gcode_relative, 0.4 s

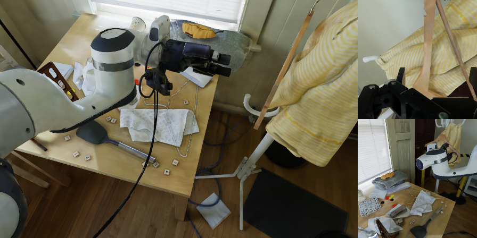R 687 94 465, 29 -95 8, 47 7 -88, 88. Camera 301 -46 868, 41 31 -85, 62 -79 1

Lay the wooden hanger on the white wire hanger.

G91 G1 X0.0 Y0.0 Z0.0 A0.2 B-0.2 C0.0 S88.0
